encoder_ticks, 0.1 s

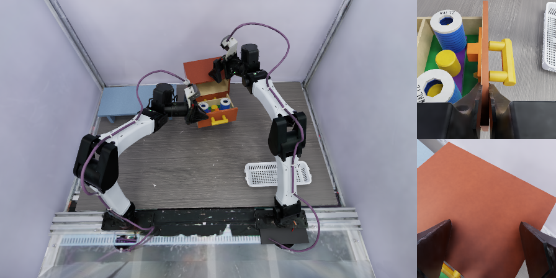R joints 15 125 116 -9 -30 -9, 582 -62 265, 66 71 -25, 73 -68 0, 76. L joints -26 99 71 5 49 12, 369 -10 215, 22 -94 -26, -96 -25 10, 8. Camera -164 -24 929, 51 0 -86, -1 -100 -1
2213,3467,3371,1950,1702,1943,76,1755,3175,2852,2110,2604,2182,8

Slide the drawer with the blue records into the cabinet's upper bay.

2216,3472,3367,1935,1701,1941,76,1757,3175,2874,2137,2622,2215,0
